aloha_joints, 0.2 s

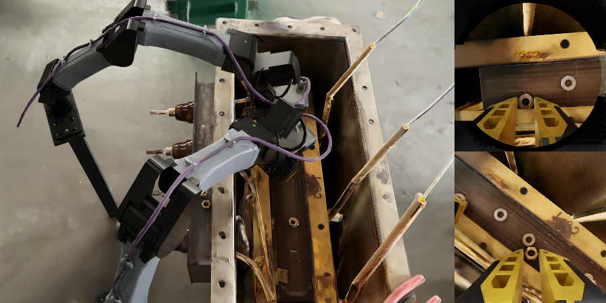R joints 27 117 90 -38 6 9, 443 -107 758, 43 9 -90, 27 -96 3, 18. L joints -30 141 126 -54 -2 -4, 491 35 738, 34 -14 -93, -43 -90 -2, 21. Camera 127 -543 1702, 19 47 -86, 93 -38 0
[-0.521, 2.459, 2.202, -0.944, -0.039, -0.063, 0.23, 0.468, 2.039, 1.569, -0.658, 0.106, 0.165, 0.19]

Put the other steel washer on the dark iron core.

[-0.517, 2.471, 2.227, -0.868, -0.027, -0.054, 0.00, 0.464, 2.058, 1.556, -0.604, 0.086, 0.161, 0.00]
